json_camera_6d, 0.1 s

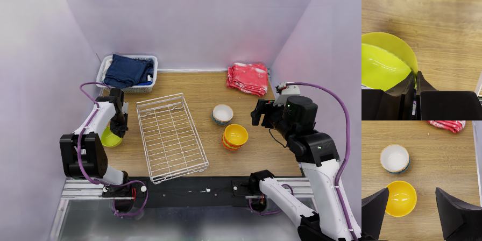R 320 -31 658, -2 -53 85, 100 -2 1, 71. L -296 72 844, -13 43 89, 99 -1 15, 5. Camera 855, 0 -49 -87
{"right": {"position": [0.320, -0.031, 0.658], "rotation": [-0.006, -0.850, -0.527, 1.000, -0.015, 0.013], "gripper": 0.071}, "left": {"position": [-0.296, 0.072, 0.844], "rotation": [-0.069, -0.904, 0.422, 0.989, -0.006, 0.148], "gripper": 0.005}}

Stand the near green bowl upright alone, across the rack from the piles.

{"right": {"position": [0.320, -0.030, 0.658], "rotation": [-0.004, -0.851, -0.525, 1.000, -0.014, 0.015], "gripper": 0.071}, "left": {"position": [-0.304, 0.083, 0.853], "rotation": [-0.111, -0.879, 0.464, 0.980, -0.018, 0.199], "gripper": 0.000}}
